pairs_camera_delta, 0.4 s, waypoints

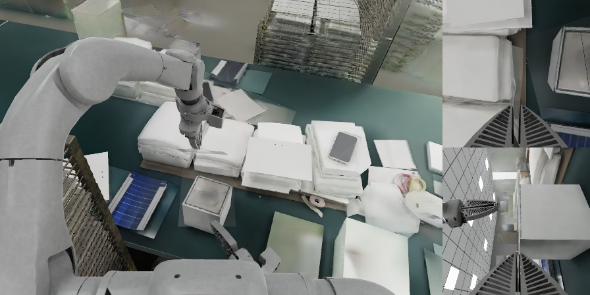R -19 237 934, -55 -62 55, -3 68 74, 2. L -80 -8 1045, 2 54 84, -24 82 -52, 8. Camera 982, 3 -67 -74

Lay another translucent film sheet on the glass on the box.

R: position x=+1 y=+2 z=+2 rotation rx=+0.3 ry=+0.2 rz=-0.3 grip=+19 | L: grip=-3
